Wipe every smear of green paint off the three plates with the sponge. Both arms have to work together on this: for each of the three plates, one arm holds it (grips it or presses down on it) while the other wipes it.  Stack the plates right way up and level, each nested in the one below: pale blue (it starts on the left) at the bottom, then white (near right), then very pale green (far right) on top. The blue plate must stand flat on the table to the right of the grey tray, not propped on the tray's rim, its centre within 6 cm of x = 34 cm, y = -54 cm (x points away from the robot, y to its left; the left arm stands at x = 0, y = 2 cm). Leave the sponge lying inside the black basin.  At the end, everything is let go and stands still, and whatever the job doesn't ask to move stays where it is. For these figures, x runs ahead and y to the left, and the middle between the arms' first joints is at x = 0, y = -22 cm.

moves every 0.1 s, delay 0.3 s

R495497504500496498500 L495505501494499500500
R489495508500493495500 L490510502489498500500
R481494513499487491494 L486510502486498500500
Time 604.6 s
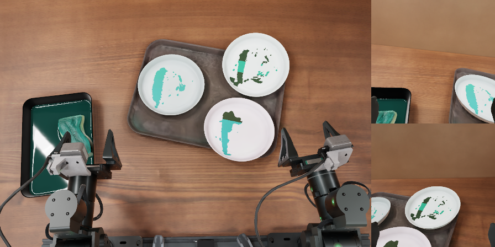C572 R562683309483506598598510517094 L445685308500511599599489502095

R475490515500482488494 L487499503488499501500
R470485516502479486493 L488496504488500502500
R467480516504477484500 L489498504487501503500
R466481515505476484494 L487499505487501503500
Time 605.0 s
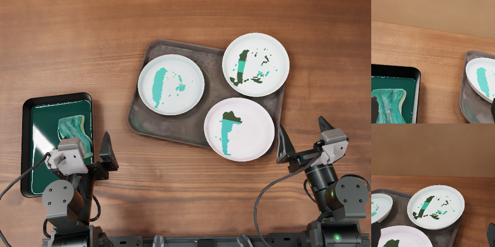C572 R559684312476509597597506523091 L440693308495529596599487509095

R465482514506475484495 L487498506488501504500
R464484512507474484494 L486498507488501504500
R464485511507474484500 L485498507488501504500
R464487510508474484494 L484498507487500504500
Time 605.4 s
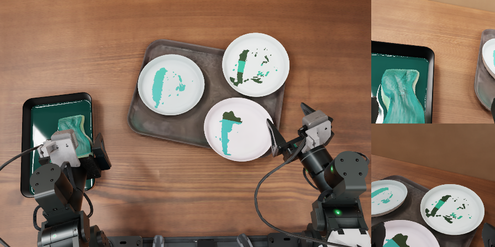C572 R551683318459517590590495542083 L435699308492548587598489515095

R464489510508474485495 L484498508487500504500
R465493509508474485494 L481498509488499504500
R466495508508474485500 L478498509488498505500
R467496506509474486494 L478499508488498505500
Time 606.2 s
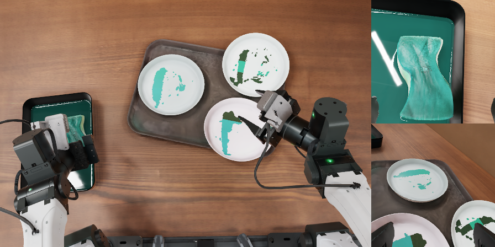C572 R532688324429537560555475580068 L428709308492580560598494521095

R468505505510474487495 L492488506502500504500
R469506506510474488494 L493488506503500504500
R469507507510474489500 L493488507503500504500
R469508508510474489494 L494490505503500503500
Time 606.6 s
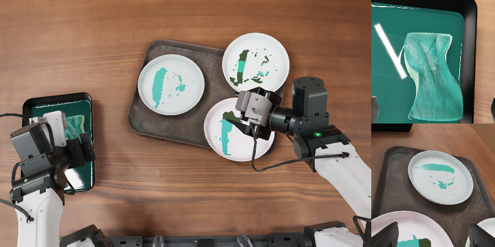C572 R524694324423549541529469591060 L426710308490582556598497522095

R469508508510474489500 L496493504
R469509508510475489494 L497496502
R471509509510477490500 L499497502
R479507509509482493500 L499497502
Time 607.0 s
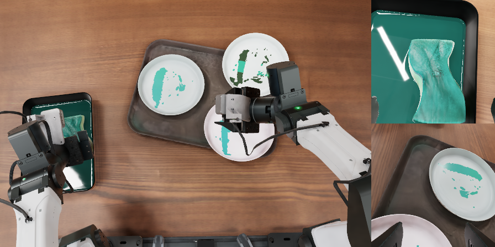C572 R515700325423560521500468595053 L424708310488582557598499522095

R482506510508485494500 L500497502
R484505509507487495500 L500498501
R483504508506489495500
R486504507505490496500
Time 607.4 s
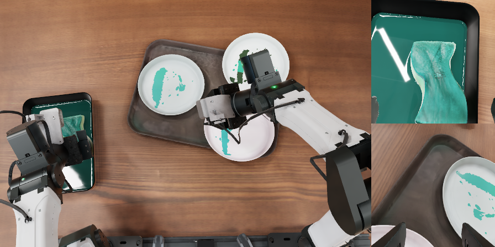C572 R508705325426568505476467591049 L424707310488581557598499522095

R487503507505492497500
R488503507505493497494
R488503505504493497494
R488503506503493497500
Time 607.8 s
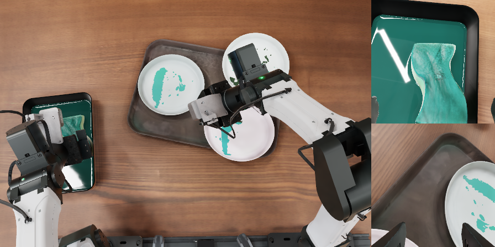C572 R505707326430572499465466587049 L424707310488581558598499522095

R489502506503494498500
R491501506503495499500
R493499505502497500500
R493498505502498500500
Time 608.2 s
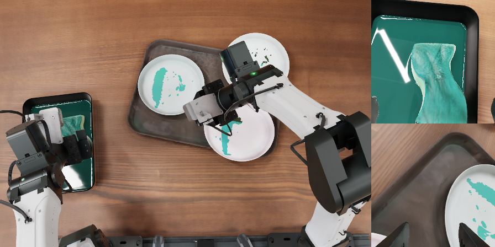C572 R502709326433574496458467585043 L424707310488581558598499522095

R494498504
R494498504
R495498503
R497499502
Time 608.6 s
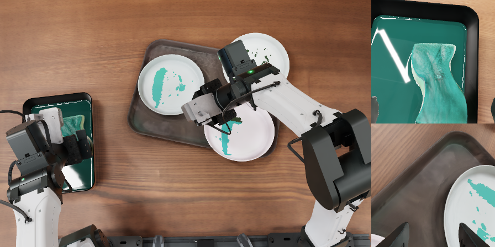C572 R502710327434575495456467583043 L424707310488581558598499522095

hold
hold
hold
R496501500500504500500 L496506507
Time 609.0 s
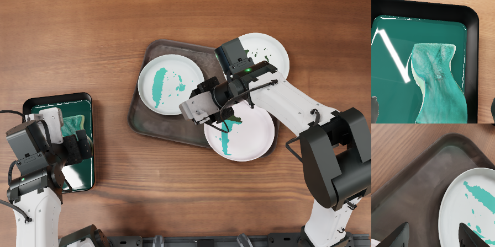C572 R501709328434575496455465583043 L424707310488581558598499522095

R492502499500507501500 L492512514
R487504497500514501500 L488523519498499500500
R487509491497520500500 L487529521
R487507488495524500500 L491531514
R487503491495527500500 L496532507497500499500
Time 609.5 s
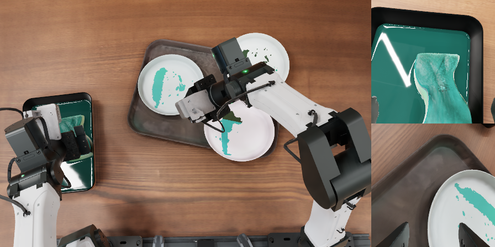C572 R497709330432574501458461582043 L421708314486579560597500523095

R491507496495526500500 L499530501
R495513500495524500500 L503536493495500498500
R503521504495517499495 L506538488494501497500
R507528506495512498495 L506533488494501498500
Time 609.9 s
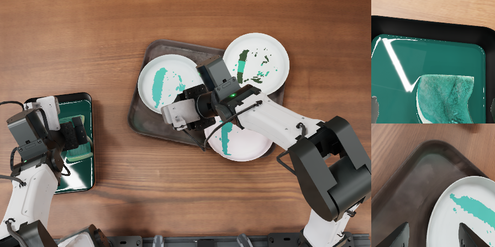C572 R489712328432572514474458587043 L417714322485577562597500523095

R509527502495507497500 L506525488494501498500
R509528501495505497500 L506519489495501498500
R508523502496504499500 L505515490495501498500
R508521503497504499500 L505515490495501498500
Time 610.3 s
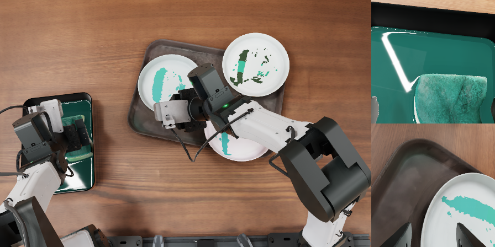C572 R487716330434571523487459590039 L417721322485577562597500524095

R508520502497503499487 L505515490495501498485
R507516502498503500487 L506514490495501498485
R507514502498503500494 L505511492496501499492
R508511501497503499500 L503508493497499499484
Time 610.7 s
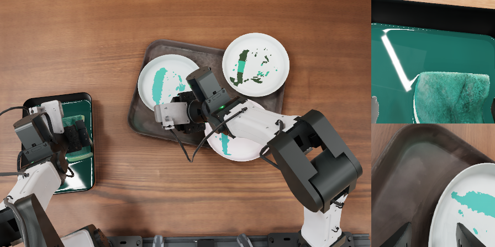C572 R486722331435573522487461591036 L417722322485578561597500524091

R509508500497503499500 L502507494498497499484
R508504500498503500492 L501506494499494500492
R508501499498503500492 L500505495500491500500
R508501499498503500477 L498503495500488500500
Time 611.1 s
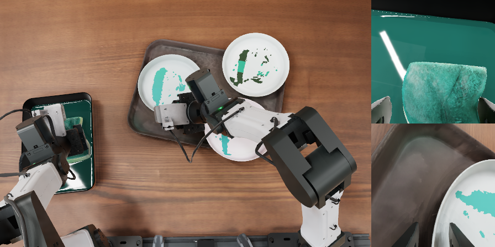C572 R486724331435573522487461591027 L418725319486579559597500524069

R508501500498503500480 L498502496500488499500
R508501499498503500500 L497500498501489499500
R508502498498502500500 L497499499502491500500
R508502498498502500500 L498498500502493500500
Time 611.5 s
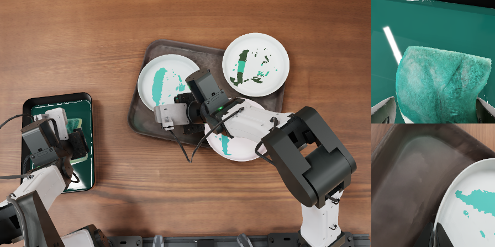C572 R486724331435573522487461591004 L418727317482581556596501529065

R508502498498502500500 L499498501501495500500
R508502498498502500498 L499497502501496500500
R507502498498502499498 L499497502501497500500
R507502498 L500497502501497500500
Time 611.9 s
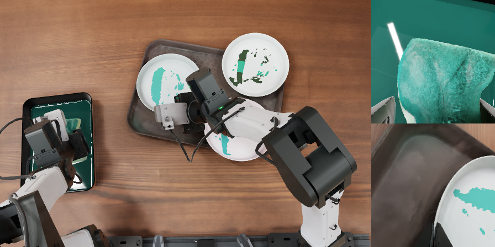C572 R486724332435573523487461591003 L418727316479581555594500535065

R505502498 L500497502
R504502499 L499497502
R502502500 L499497502
R502502500 L499497502
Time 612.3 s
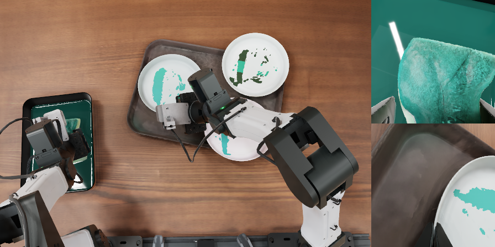C572 R487724331435573522488461592003 L418727316478581555593500537065

R502502500 L500497502
R501502500 L500497502
L500497502
L500497502
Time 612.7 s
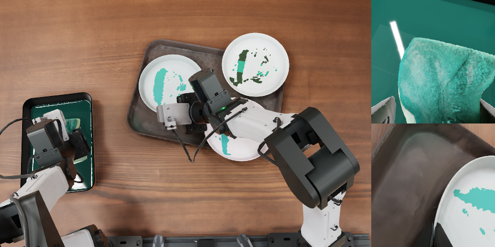C572 R488724331435573522488462592003 L417727316477581555592500539065

L499497502501501501463
L499498502501501500463
L499498502501500500480
L499499502501500500481
L499499501501500500481
L500486501
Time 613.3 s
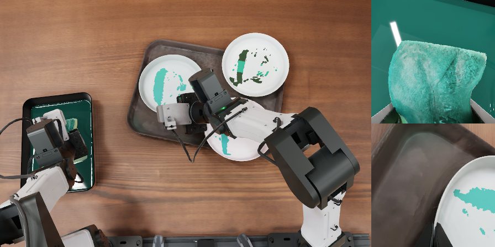C572 R488724331435573522489462592003 L418727316477580555592500539049

L500473501
L498451505
L497437509504500502490
L502436513505506502490
L507441516504511501490
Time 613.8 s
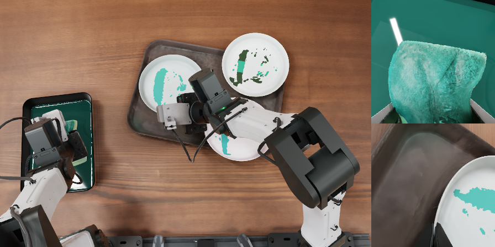C572 R488724331435573522489462592003 L418723314478582552592500539049

L515463519502518501490
L521480521502524500490
L525494520501528500490
L527502519499530499490
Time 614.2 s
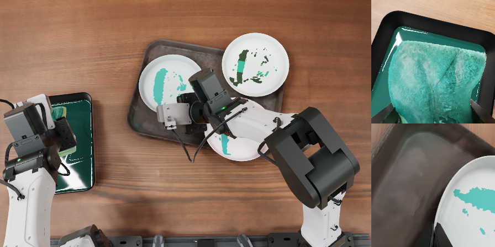C572 R488724331435573522489462592003 L418703317479581555594501535049

L529503519498532499490
L529502519499532499490
L529501519500532499490
L528501518500532499490
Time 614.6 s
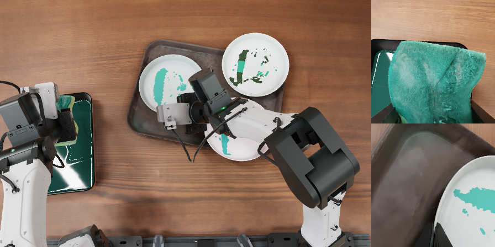C572 R488724331435573522489462592003 L423700323492580559599501513049

L528501518501533499490
L528500518501533499490
L528501518502533498490
L528500518502532498490
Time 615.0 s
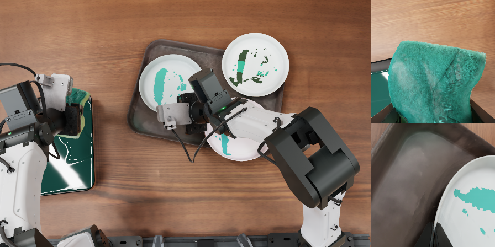C572 R488724331435573522489462592003 L429700328508581558599500485049

L528501517502532498490
L528500516502532498490
L528500516503532498490
L527501516503532498490
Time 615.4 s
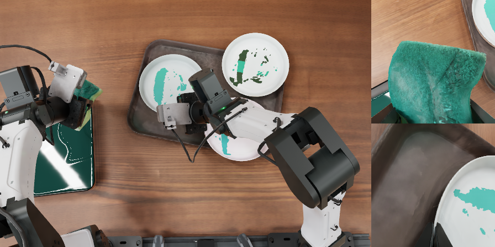C572 R488724331435573523489462592003 L435700333525582552591499458049

L527501517503532497490
L527501517503532497490
L527501517503531497490
L527501517504531497490
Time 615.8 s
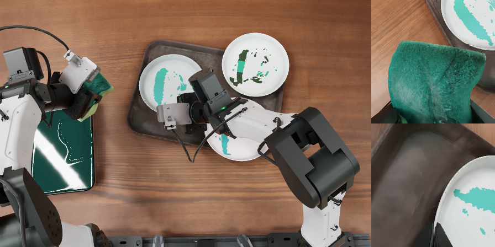C572 R488724331435573523489462592003 L441700338539582541575498434049

L527502517504531496490
L525503516504529496490
L521504513504522496490
L519503510503519496490
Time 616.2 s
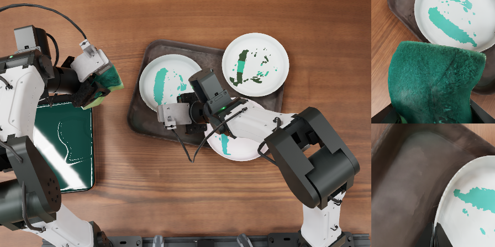C572 R488724331435573523489462592003 L447700343549583527553497415049

L517503508502516495490
L516504508501515495490
L516506507501514495490
L514506506501511495490
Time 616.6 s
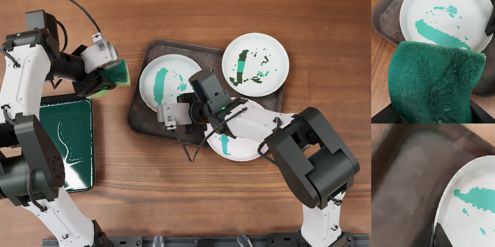C572 R488724331435573523489462592003 L452699347554582518534498406049

L514505506500511495490
L514505505499510495490
L514506506500510495490
L512507503500507495490
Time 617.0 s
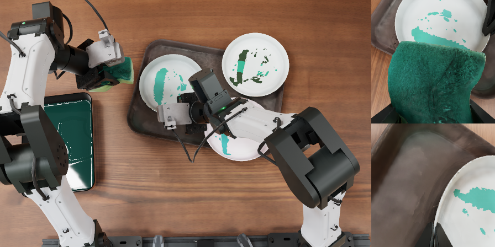C572 R488724331435573523489462592003 L454699349556582513523499403049

L510507501499505495490
L509506500499503495490
L509506500498503495490
L509506500498502495490
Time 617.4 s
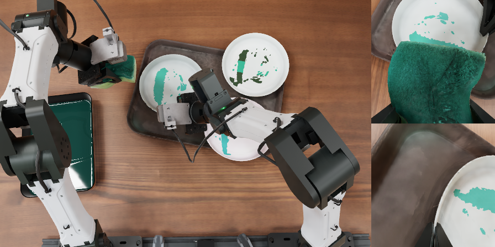C572 R488724331435573523489462592003 L455699350556582509516500401048

L509506500498502495490
L507506499498502495490
L505503500499501497490
L502501500
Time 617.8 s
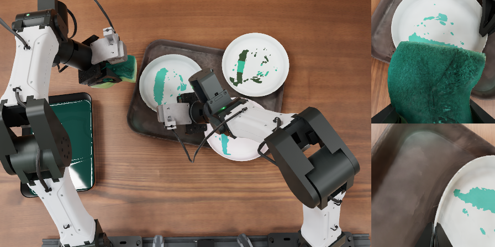C572 R488724331435573523489462592003 L456699350557582508515500401048

hold
hold
hold
hold
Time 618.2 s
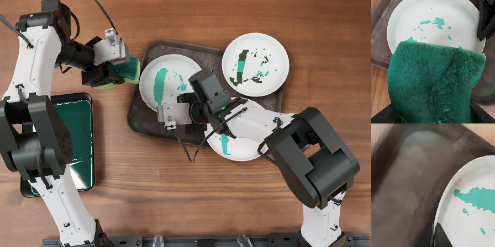C572 R488724331435573523489462592003 L458701350560580506514498401048

L512505501
L524510502
L536515501
L540518496497498500490
L539518496496496500490
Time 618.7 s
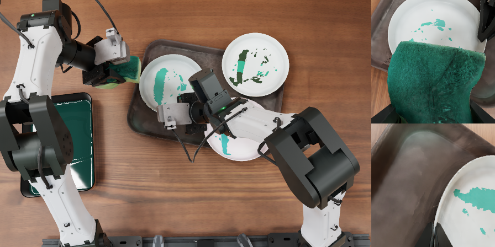C572 R488724331435573523489462592003 L459701351560580508512500401048

L525511494495495500490
L524509496496494501490
L526511499498494501490
L533514497497495502490
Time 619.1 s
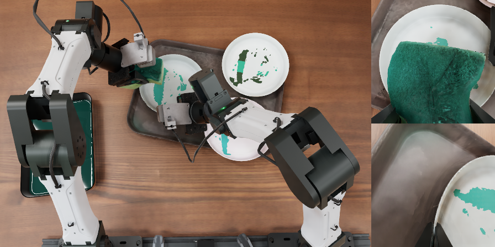C572 R488724331435573523489462592003 L473707353561579507509502400048

L525511495496495502490
L521518496496495503490
L519527498496494503490
L514529497495494504490
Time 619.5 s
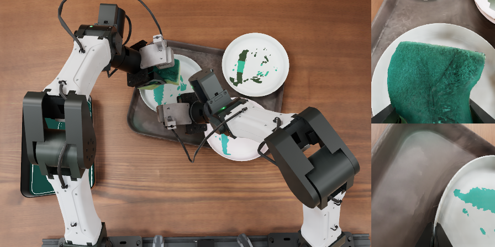C572 R488724331435573523489462592003 L485710354562578508509503400048

L506540493493495504490
L496548494494495504490
L490547495495495504490
L489542494494496504490
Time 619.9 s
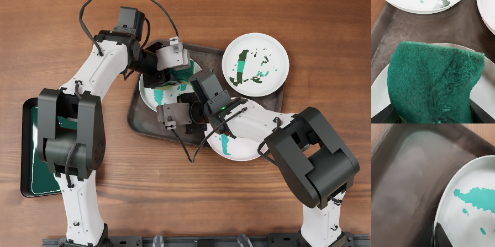C572 R488724331435573523489462592003 L493714355562578510510505401048

L496527504495496504490
L502517515497496503490
L494513522498496503490
L485515521497497503490
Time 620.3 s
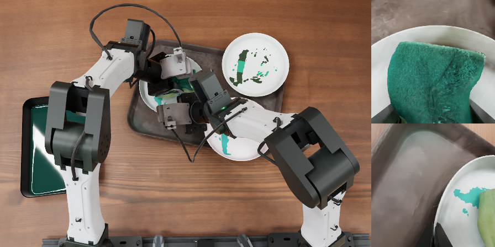C572 R488724331435573523489462592003 L493725354561579508511502401048

L476515505498498504490
L471515493500498503490
L482515482500498504490
L494516472498497506490
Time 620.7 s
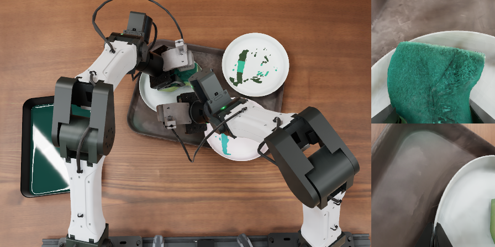C572 R488724332435573523489462592003 L494725359562578507512500401048

L504516465496497507490
L510517460494496507490
L500517460492496506490
L485517461491496505490
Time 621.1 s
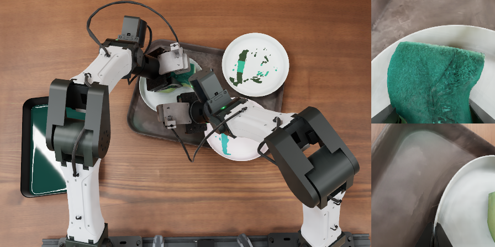C572 R488724332436573523489462592003 L493725358563576512512505401048

L475517480492496505490
L473516496493496505490
L484514511495497504490
L496514524497497504490
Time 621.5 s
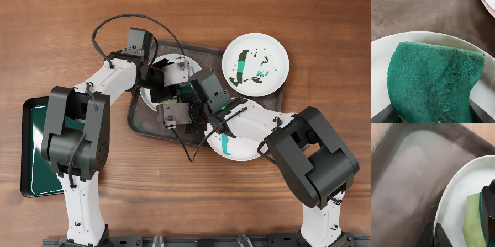C572 R488724332436573523489462592003 L495725350562577511511505401048

L502514531499498504490
L503515533498498504490
L488515522498498504490
L474515511499498504490
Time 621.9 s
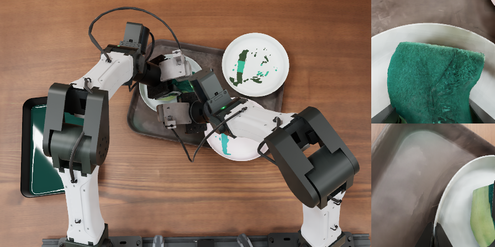C572 R488724332436573523489462592003 L493725354562578509512501401048

L476515494499498504490
L480515483499498504490
L493516473499497505490
L503516466497497506490
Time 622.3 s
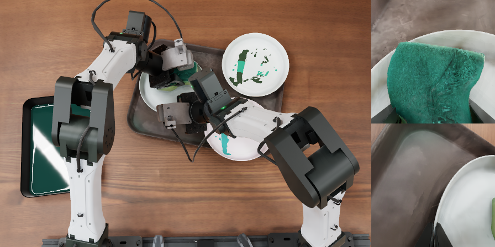C572 R488724332436573523489462592003 L494725360562578508512500401048

L503517460494496506490
L505517455492496506490
L489517462491496505490
L473517473491496505490
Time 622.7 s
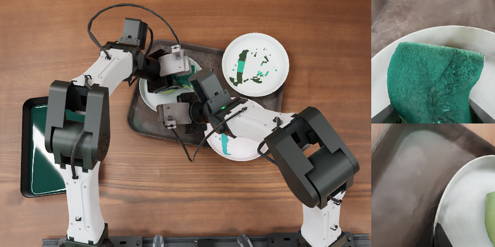C572 R488724332436573523489462592003 L494725356563577513512507401048

L475516494493496505490
L482515509494497505490
L489511515496497505490
L493507516499497505490
